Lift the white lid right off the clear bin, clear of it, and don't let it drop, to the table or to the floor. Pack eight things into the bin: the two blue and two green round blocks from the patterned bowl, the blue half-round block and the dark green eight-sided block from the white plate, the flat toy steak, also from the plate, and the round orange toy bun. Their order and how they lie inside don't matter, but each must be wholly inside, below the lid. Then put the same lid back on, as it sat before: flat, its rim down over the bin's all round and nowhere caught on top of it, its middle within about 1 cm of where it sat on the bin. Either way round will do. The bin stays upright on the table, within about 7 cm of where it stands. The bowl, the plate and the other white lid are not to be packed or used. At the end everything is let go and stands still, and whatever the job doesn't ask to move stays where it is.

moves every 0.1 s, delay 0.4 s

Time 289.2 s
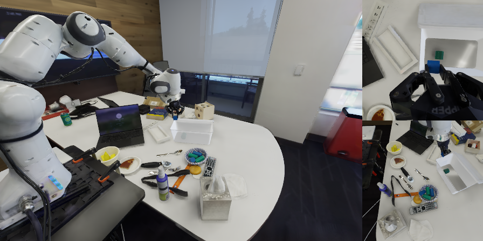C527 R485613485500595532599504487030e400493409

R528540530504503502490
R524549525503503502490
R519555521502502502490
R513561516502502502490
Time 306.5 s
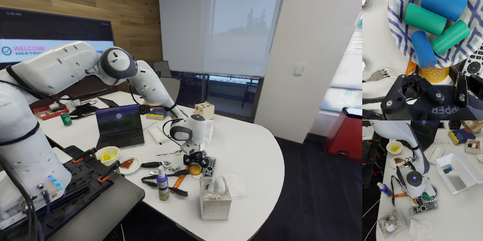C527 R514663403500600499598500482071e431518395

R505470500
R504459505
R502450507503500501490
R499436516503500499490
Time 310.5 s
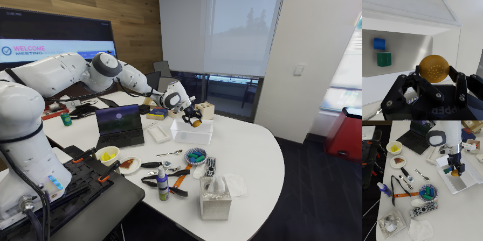C527 R523630483547588508588455484071e406528415

R506520511504501499490e517527485
R506515512504501499490e516522486
R505511512504501500490
R505508512505502500490
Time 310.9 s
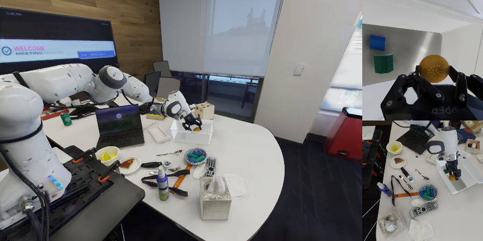C527 R523646482547588506588455484071e410541413

R504506512505502501490
R503505512505502501490
R502503511505502501490
R502503510504502501490
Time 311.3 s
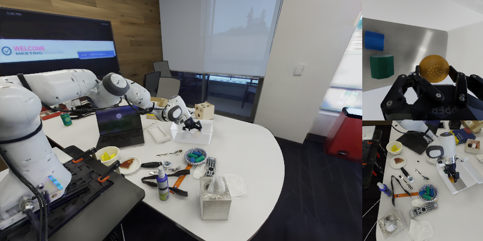C527 R524652482548588505587453485071e412547410

R502503510504502501490
R502502510504502501490
R502500509504502501490
R502498509503502501490
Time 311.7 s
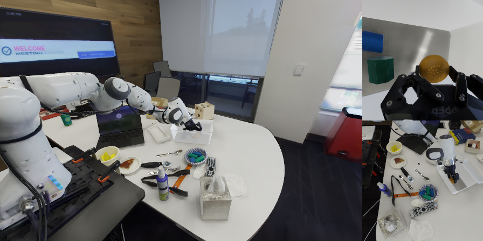C527 R524655482548587506587453485071e413550408

R502496509503502501515
R502494509503502501515
R502494508503502502515
R502494507503502502510
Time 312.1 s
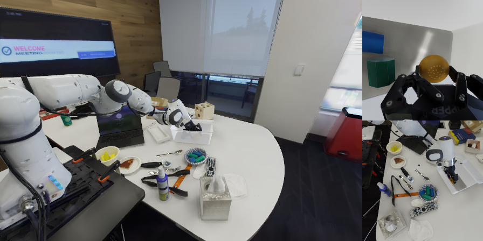C527 R524657483548587507587453484071e414553407

R502495505502502502500
R501498504
R499500502
R498502502e502498499
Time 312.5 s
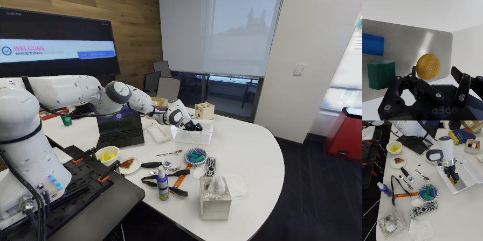C527 R524656484548587508587453483086e415553406

R498503500
R499501500
hold
R500497501
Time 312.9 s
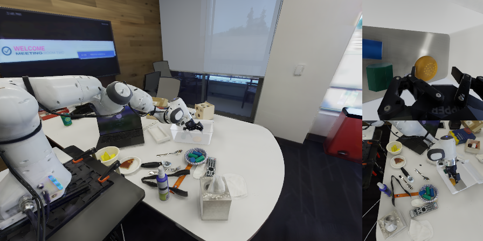C527 R525655485547588508587455482086e416554405

R500497501
R500498500
R500498500
R500498500
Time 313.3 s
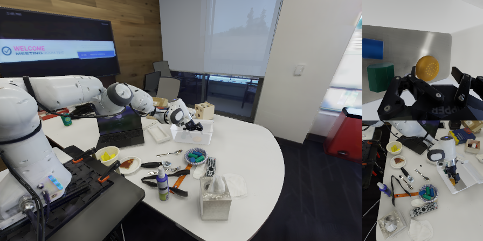C527 R524656485547588508587455482086e417554405

hold
R500499498
R500500497
R500500497
hold
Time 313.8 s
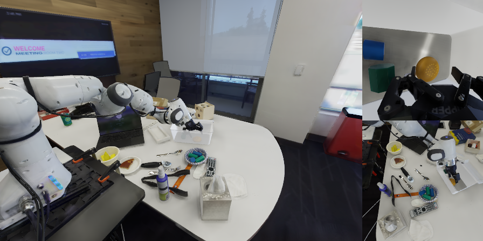C527 R524655486547588509587455482086e417554405

hold
hold
R498500501
R498500501
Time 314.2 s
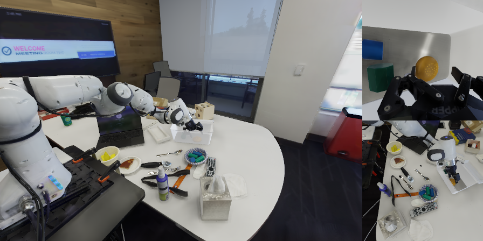C527 R525655485547588508587455481086e417554405

hold
hold
hold
hold
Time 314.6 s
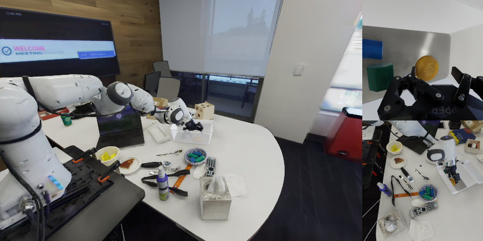C527 R525655485547588508587455481086e417553405

hold
R501487500
R501473500
R500456500
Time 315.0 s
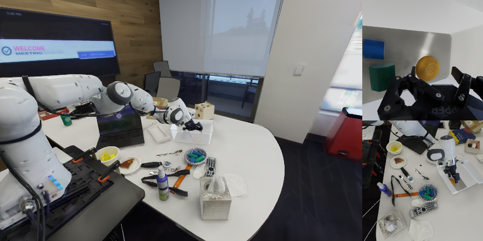C527 R524655485547588508587455481086e416552406

R498444499
R494438497
R491436495499499502500
R482444488499497503500
R473451481499495504500
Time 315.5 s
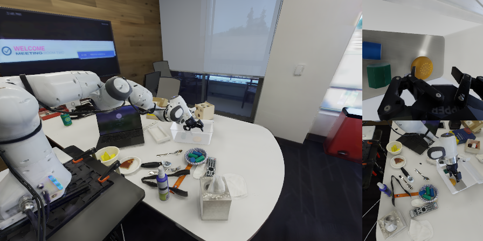C527 R526648486549587509586453481086e415546408

R466468476499495504500
R462481474499495504500
R463489474498489505500
R466493475497483505500
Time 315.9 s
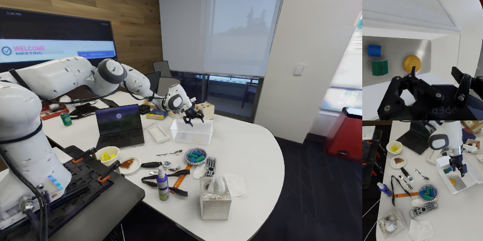C527 R525628486549586509586452484086e409527413

R470493476496479506500
R473490476496477506500
R474488476497477506500
R475486475497476505500
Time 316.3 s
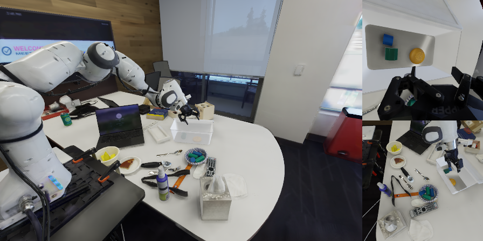C527 R514625481546588511589455495086e404512414

R473486472497476505500
R472486471496476504500
R470487469496476504500
R470488467496476504500
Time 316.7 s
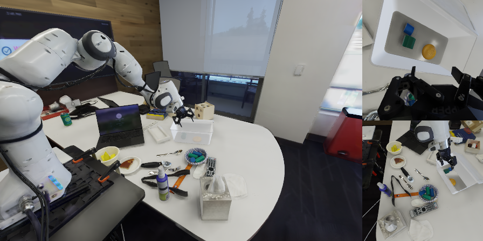C527 R504625476538591516590459516086e405502411

R470489466496476504500
R472489465496477504500
R473489464496477504500
R474489464496477503500
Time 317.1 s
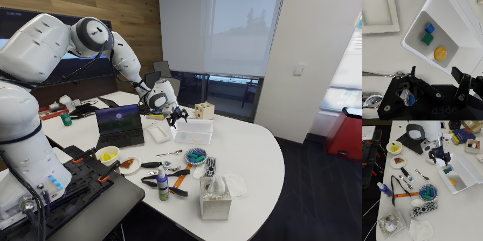C527 R490625469528594520583466544086e408490402

R475490464496478503500
R475491465496478503500
R476491465496478503500
R476492465496478503500
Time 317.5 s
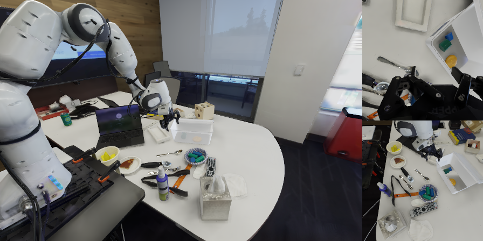C527 R476624461517596521570473566086e410481394

R477492465496478504500
R477492465496479504500
R477492465495479504500
R478492466495479504500
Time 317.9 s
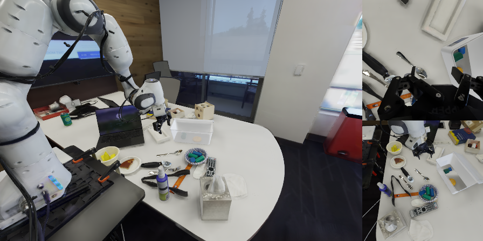C527 R465624454509598520554478581086e410476388

R477492467495479504500
R478492467495479505500
R479493468495479504500
R481493469495479504500
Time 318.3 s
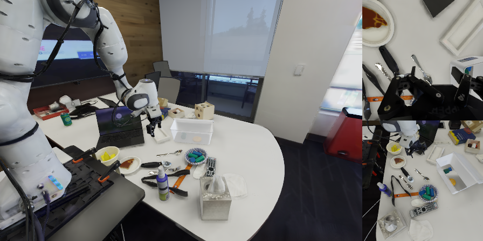C527 R452624446501599517532484593086e410471382

R482494471495479504500
R484495473495479504500
R487496476495479504500
R490497478495479504500
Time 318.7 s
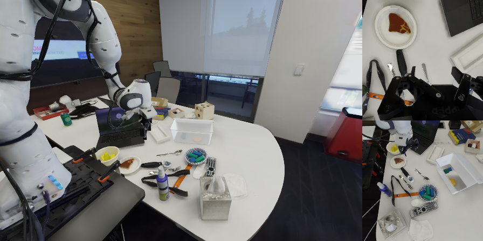C527 R439624438493599511508490599086e408467377

R492498480495479504500
R495500482495480504500
R495503484496483503500
R496505485497487502500
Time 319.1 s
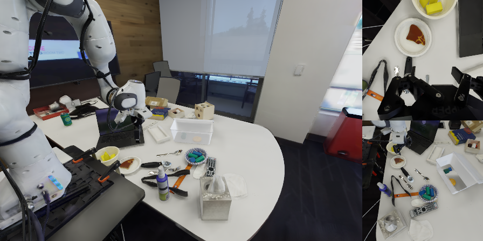C527 R428624430486599502482495598086e405464375

R502504490499493501500
R505508494499497501500
R509511498500499500500
R511513501500500500500
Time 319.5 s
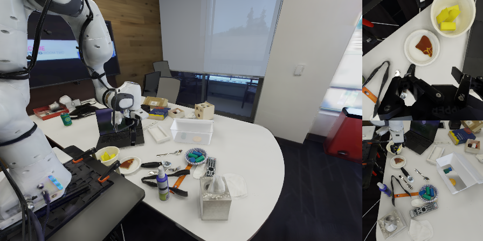C527 R419626423483598493458499591086e404464374

R512515503501500499500
R513516504e510512513
R515515504501502499500
R516514505
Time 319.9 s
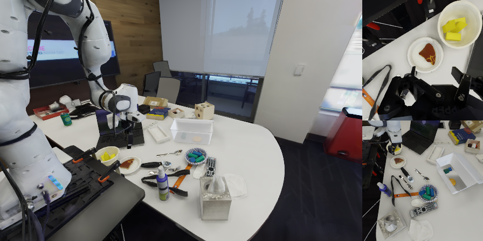C527 R414628419481598490452500588086e405464375

R517513505501502499500
R518513505
R519512505
R520510506501503499500
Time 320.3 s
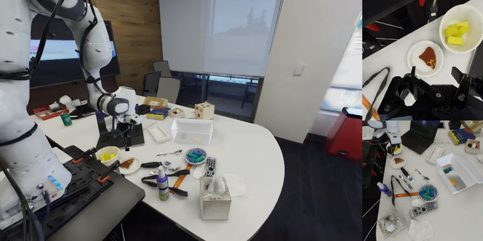C527 R412631417481598489450500586086e405465377

R522508507501503498500
R523506507501503498500
R523505508501503498500
R523505508501504498500
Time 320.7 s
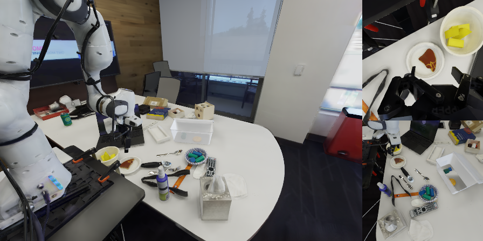C527 R410633417481597489448500586086e406467378

R520505508500503499500
R514505506
R507504504
R501503502
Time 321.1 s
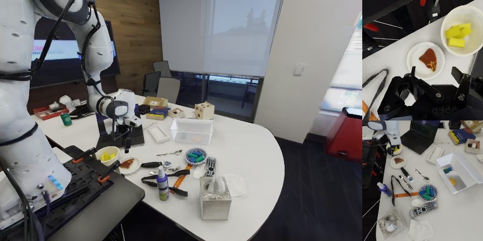C527 R412633417481598489449500586086e407467379

hold
R498498499
R499497498
R500497498
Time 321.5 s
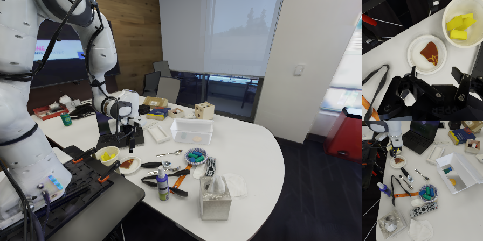C527 R416635419482598490451500587086e408469380

R500497498
R500497498
R500497499
R500497499
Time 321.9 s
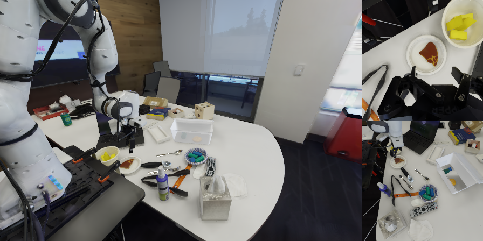C527 R416635419482598490451500587086e409469380

R501497499
R500497499
R500498499
R499498499
R499499498
R499500498
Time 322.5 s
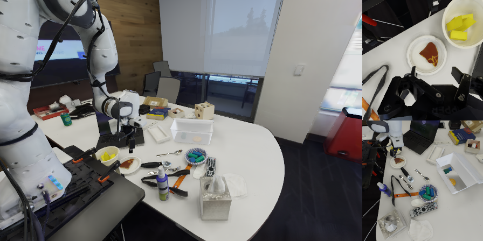C527 R416635419482598489451500587086e408469380

R499500498
hold
hold
hold
hold
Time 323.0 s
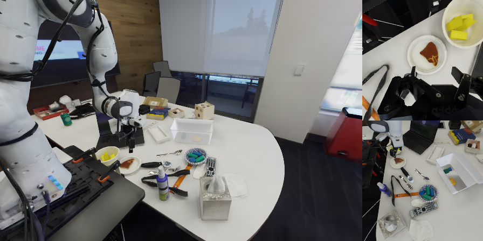C527 R416635419482598489451500587086e408469380

hold
R497512499
R495523497
R492537496
R489550496
R489547499
R490548501
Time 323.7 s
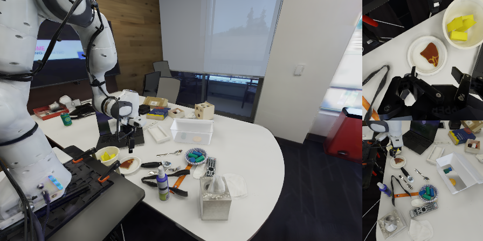C527 R416635418482598489450501587086e409470381

R493546503
R497537505
R497535505
R497533505
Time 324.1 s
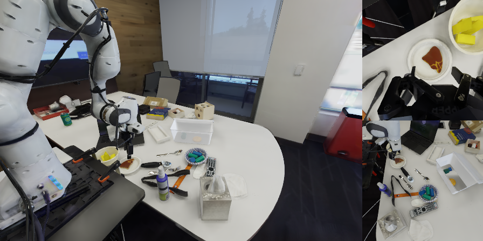C527 R412645415481598489450500586086e412476386

R498530505
R498529504
R498527504
R498525504
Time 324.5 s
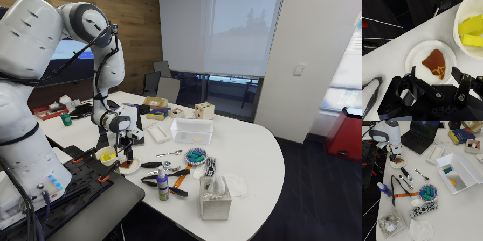C527 R411652414481598489450500586086e415483391

R498520504
R499519504
R499519504
R499520503
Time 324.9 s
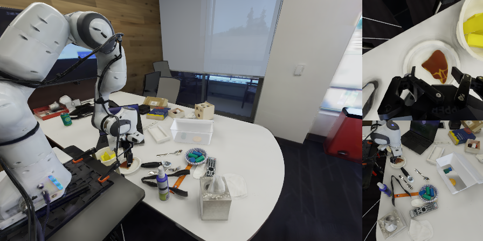C527 R411657414481598489450500586086e416487394

R498520503
R498518503
R499516503
R499514504
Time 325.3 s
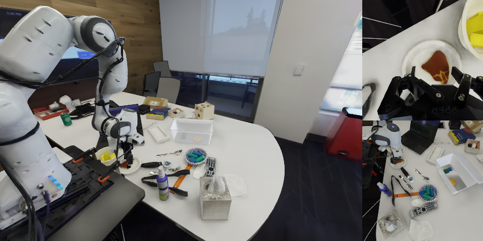C527 R410659414481598489450500586086e417489395

R500512504
R500511504
R499511503
R499510502
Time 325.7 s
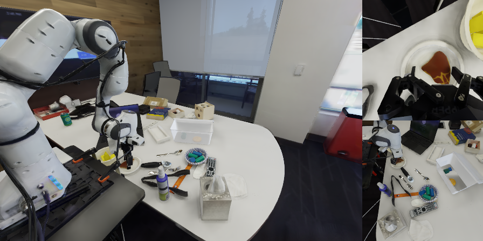C527 R410661414481598489450500586086e417491396

R499508501
R500505501
R501502501
hold
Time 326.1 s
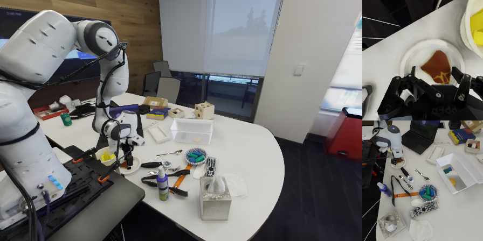C527 R410663414482598489450500587086e417492397

R501498500
R500497499
R499497499
R499497499
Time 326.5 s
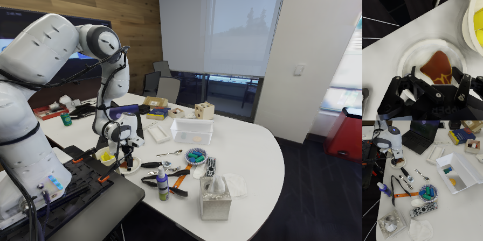C527 R410665415482598489451500587086e417494399

R499497499
R499497499
R499497499
R499497499
R499497499
R499497499
R499498499
R500498500
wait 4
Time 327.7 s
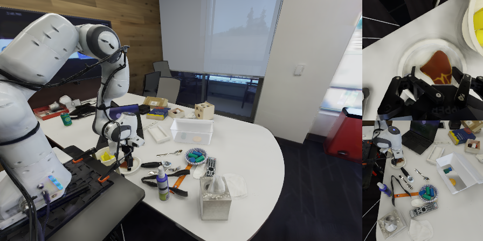C527 R410664415482598489451500587086e417494398

hold
R499500500500500500460
R499500500500500500460
R499500500500500500460
R499501499500500500460
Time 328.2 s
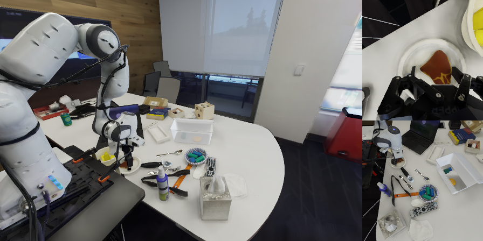C527 R410664415482598490451500587086e417494398

R499503499500500500460
R500503499500500500460
R500503500500500500460
R500503500
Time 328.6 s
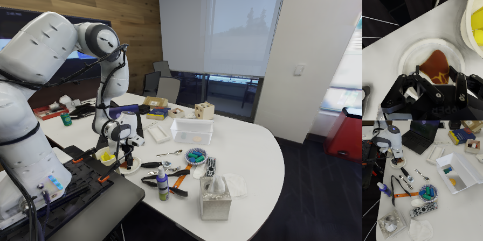C527 R410663415482598490451500587070e417493398

R500503500
R501503501
R501503501
R501503501
R501503501
R501503501
R501502501
R501502501
R501502501
R501502501
R501502501
R502489502
R504475503
R510458507501505499490
R515441510502509498490
R520429511503516497490
R522423510503521497490
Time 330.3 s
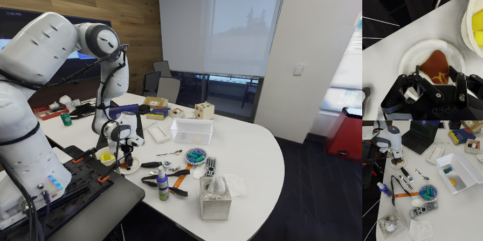C527 R410663415482598490451500587070e416492397

R524422509504524497490
R523424508504525497490
R526430510504525496490
R528435511503525496490
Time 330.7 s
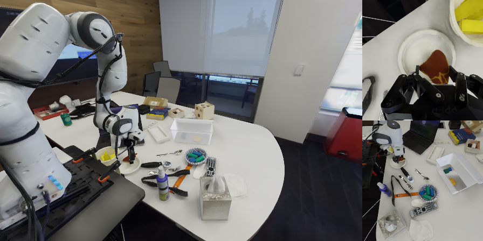C527 R417651421485599496462498592070e415483391

R529445513503523497490
R528454515503521498490
R521465511502516499490
R524472513502518499490
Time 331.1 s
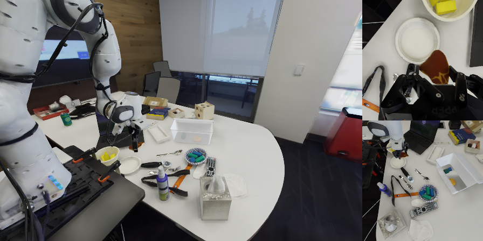C527 R426636427490599505483494598070e411472382

R527476516503520498490
R521481511502516499490
R525483514502517498490
R527484517503518497490
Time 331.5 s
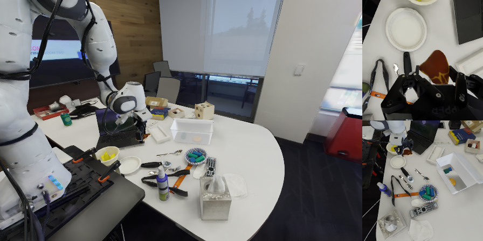C527 R436624433496599511504489599070e406466377

R523486516502516498490
R526489520503516498490
R530492522504518497490
R528495521503516498490
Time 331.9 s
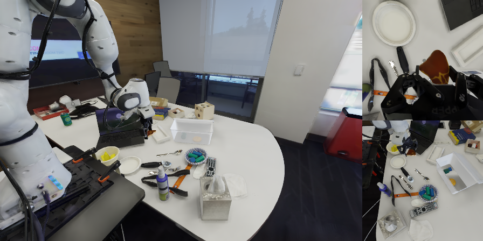C527 R444621437501599514519486597070e405465377

R532497523504517497490
R535498526504518497490
R534499525504517497490
R536499526504517497490
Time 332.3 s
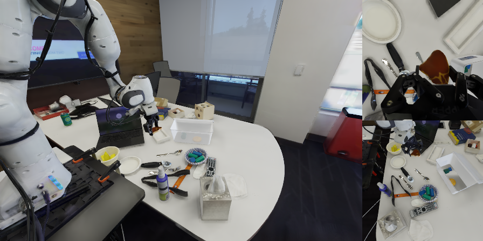C527 R453618443507598516534482592070e405466380

R537499528504518497490
R535499526504517497490
R536499528504517497490
R537500528504518497490
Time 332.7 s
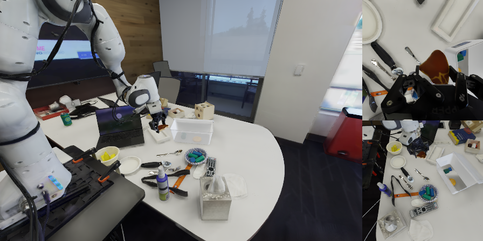C527 R464618450514597518549477584070e405471385

R535499526504517497490
R537500527504518497490
R538500528504519497490
R533500524504517498490
